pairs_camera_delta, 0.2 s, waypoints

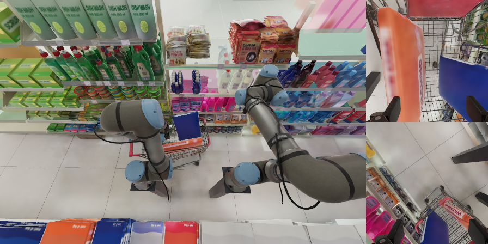R 418 -86 960, 3 52 85, -58 70 -41, 88. L -118 88 1215, 17 37 91, -15 -91 40, 87. Camera 740, -3 -51 -86

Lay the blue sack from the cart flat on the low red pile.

R: position x=+0 y=-1 z=-1 rotation rx=-0.1 ry=-0.3 rz=+0.3 | L: position x=+0 y=+0 z=+0 rotation rx=+0.1 ry=+0.0 rz=+0.0 grip=+1
